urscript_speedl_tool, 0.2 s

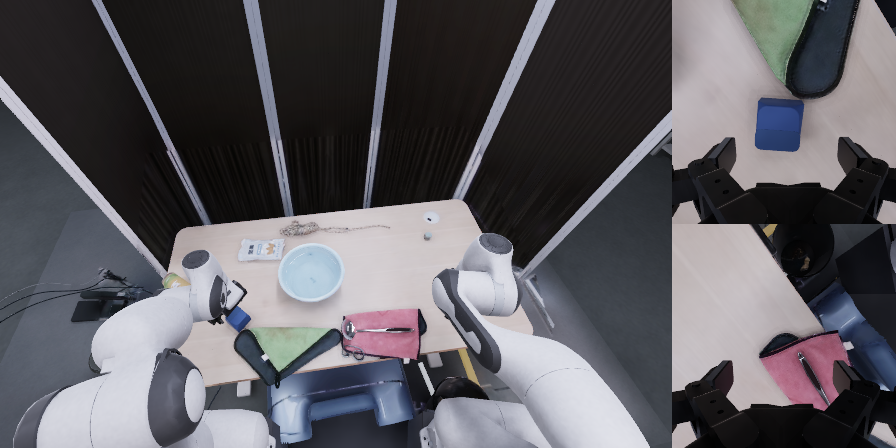R 355 892 395, 1 100 0, -49 0 -87, 85. L -362 1009 427, 1 100 0, -51 0 -86, 85. Camera 1149, 0 78 62, 100 0 0

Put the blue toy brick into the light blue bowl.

speedl(in_tool([0.000, 0.000, 0.000, 0.00, 0.00, -0.01]), a=5) # right
rq_move(1) # right
speedl(in_tool([-0.004, -0.003, 0.005, 0.00, 0.00, 0.03]), a=5) # left
rq_move(0) # left
